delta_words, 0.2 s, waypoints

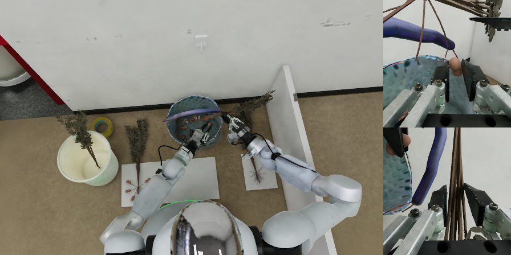R 125 1259 562, -67 2 74, 13 -98 14, 21. L 66 1315 534, 56 19 81, 82 2 -58, 16. Camera 1636, -2 93 37, 100 2 0

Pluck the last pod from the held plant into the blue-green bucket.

R left 1 near 1 tipaway 0 close 21 L left 90 up 10 near 10 tipaway 0 close 16
